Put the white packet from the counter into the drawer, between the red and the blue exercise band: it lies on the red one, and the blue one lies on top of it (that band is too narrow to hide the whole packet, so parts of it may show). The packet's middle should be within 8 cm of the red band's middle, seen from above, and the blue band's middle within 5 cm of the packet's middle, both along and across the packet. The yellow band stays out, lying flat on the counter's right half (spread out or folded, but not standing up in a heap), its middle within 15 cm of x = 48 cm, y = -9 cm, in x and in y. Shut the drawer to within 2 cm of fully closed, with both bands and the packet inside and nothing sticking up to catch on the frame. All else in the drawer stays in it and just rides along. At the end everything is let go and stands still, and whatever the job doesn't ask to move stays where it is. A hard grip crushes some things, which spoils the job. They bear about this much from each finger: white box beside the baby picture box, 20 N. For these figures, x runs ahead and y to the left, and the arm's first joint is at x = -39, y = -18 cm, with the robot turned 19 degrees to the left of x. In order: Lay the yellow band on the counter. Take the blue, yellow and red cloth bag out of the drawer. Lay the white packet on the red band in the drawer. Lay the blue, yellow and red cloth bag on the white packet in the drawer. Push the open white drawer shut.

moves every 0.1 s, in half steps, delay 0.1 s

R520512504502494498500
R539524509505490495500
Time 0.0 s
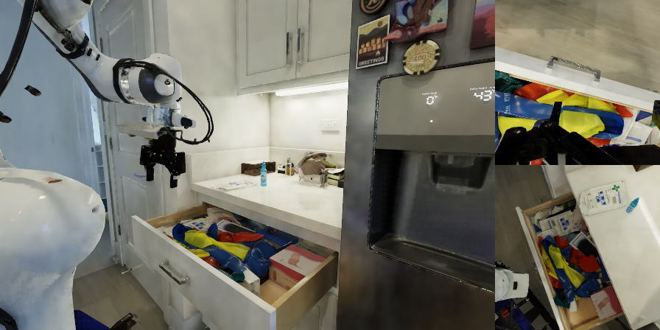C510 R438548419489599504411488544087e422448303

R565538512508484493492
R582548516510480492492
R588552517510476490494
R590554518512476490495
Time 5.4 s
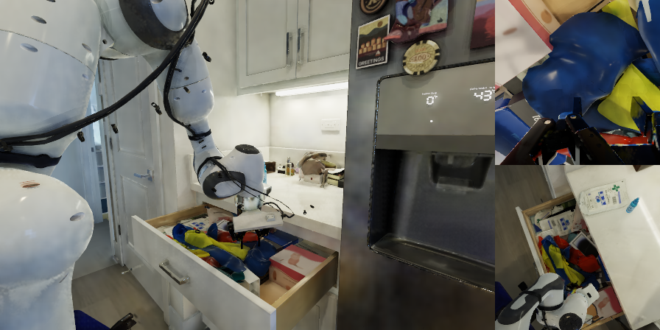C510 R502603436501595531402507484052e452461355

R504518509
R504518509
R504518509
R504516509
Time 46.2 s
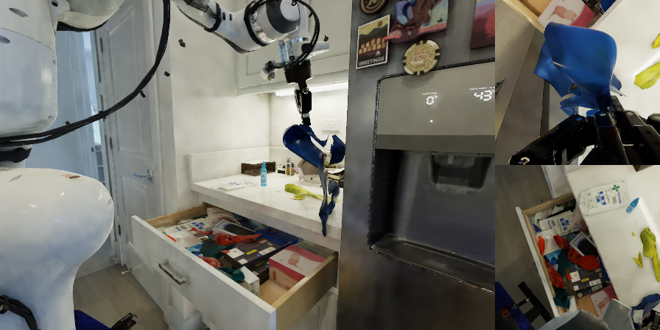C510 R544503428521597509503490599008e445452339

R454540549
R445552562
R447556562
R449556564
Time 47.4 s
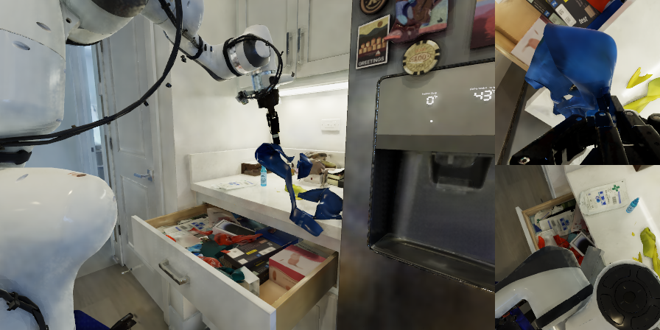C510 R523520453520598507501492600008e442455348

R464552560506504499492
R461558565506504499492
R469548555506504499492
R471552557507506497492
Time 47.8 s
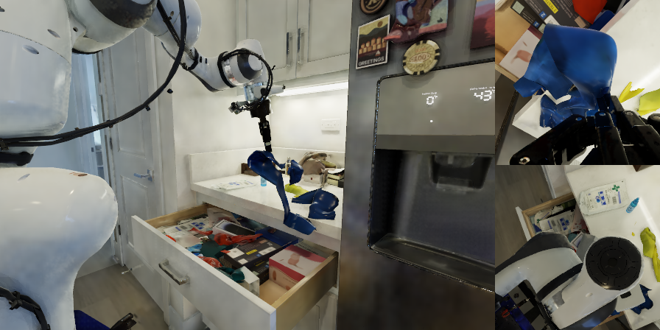C510 R518528460520598507500492600008e441457353

R471554559507506497492
R467562566506506499492
R474550554504504499492
R477556556504504499492
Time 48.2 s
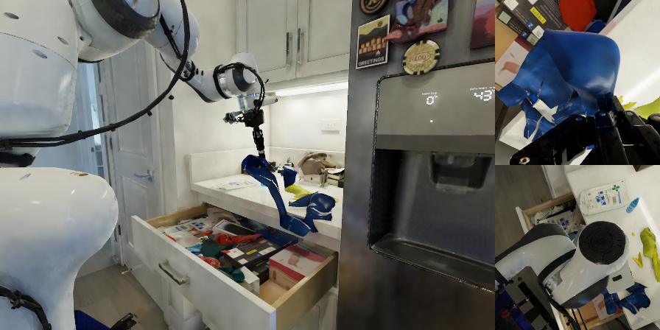C510 R513536467520598508501492600008e440460358

R478560561504504499492
R475568566504506499492
R482556553504506499492
R486562556507506497492
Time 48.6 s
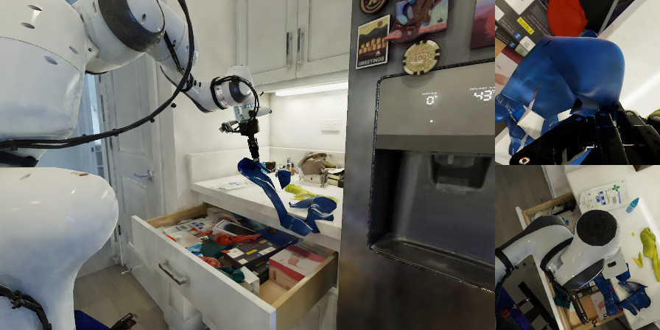C510 R509544474520598508500492600008e439464364

R487564561509504498492
R484566564511504498492
R486570571511504498492
R491572578511504498492
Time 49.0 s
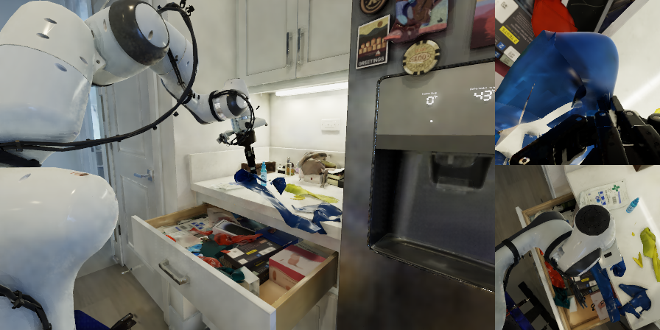C510 R506553481521597509500490600008e439469370

R496560573509504498492
R504560577508506500492
R510556576508506500492
R515548571508504500492
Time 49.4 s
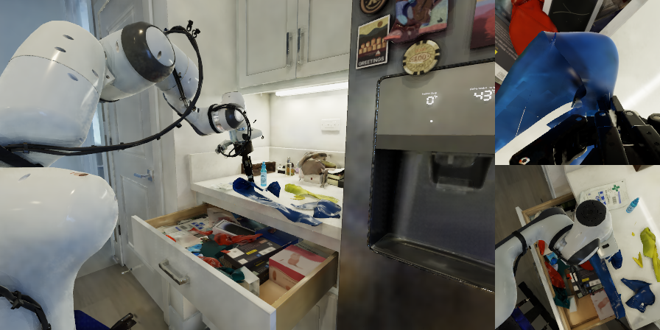C510 R505562490521597510500489599008e439476376

R516544565506504499492
R516538557506504499492
R513532550506506501492
R509524541506506501492
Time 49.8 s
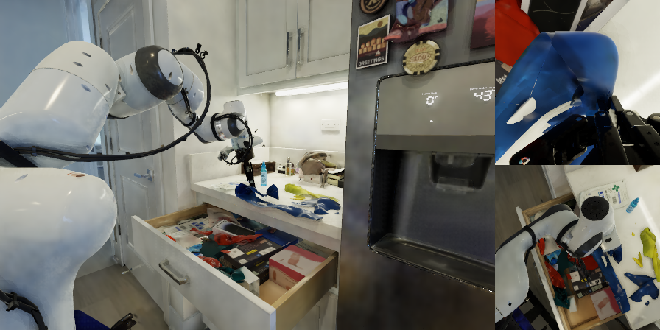C510 R506568497522597511500488599008e441483382

R509520533503506503492
R508516528503506503492
R505516524503506503492
R505518524503504503492
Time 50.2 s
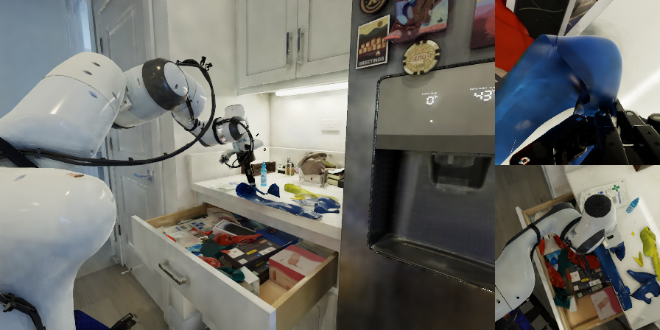C510 R507571500522597512500488599008e443488385

R503518521503504503492
R502516519503504503492
R503510515503506505492
R502506511503506505492
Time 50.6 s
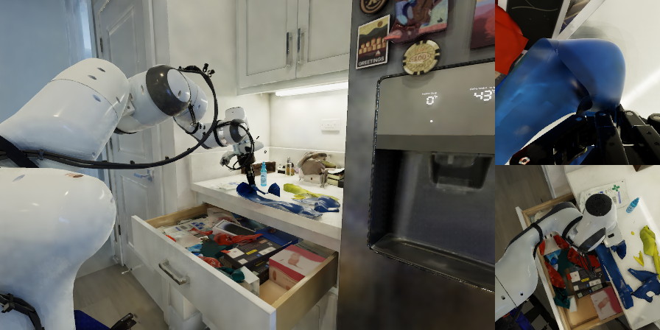C510 R508573502523597512500488599008e443491386

R502504509503506505492
R501504506503506505492
R499504504503506505492
R500504502
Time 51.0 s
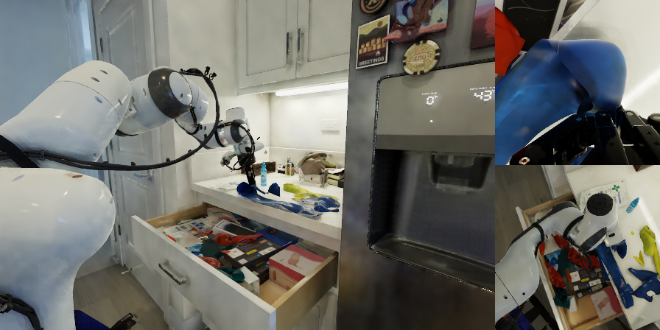C510 R508573503522597513501487599008e444492386

hold
hold
hold
hold
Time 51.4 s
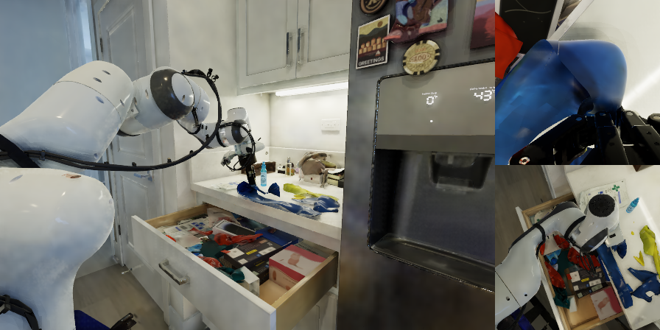C510 R508573503521597513502486599008e445492386

hold
hold
R498502500498500500524
R498502500498500500524
R498500500500500498522
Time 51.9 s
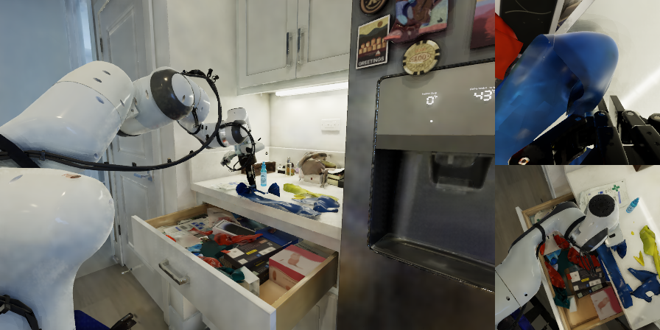C510 R508574503520597512503487599019e445492386

R502498500500498498513
R504496501
R504496501
R504496501
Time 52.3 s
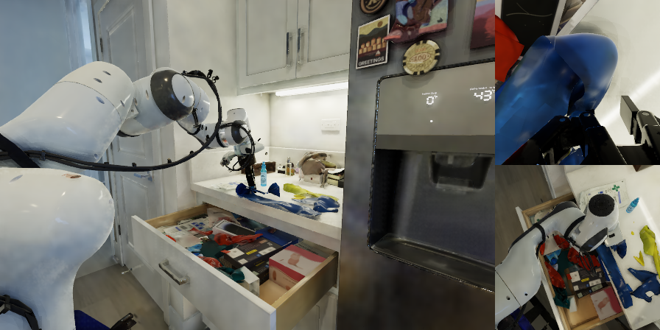C510 R508574503521597512503487599032e445492386

R504496501
R504496501
R504496501
R504496501
R504498499
R504498499
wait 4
R495478495500500500506
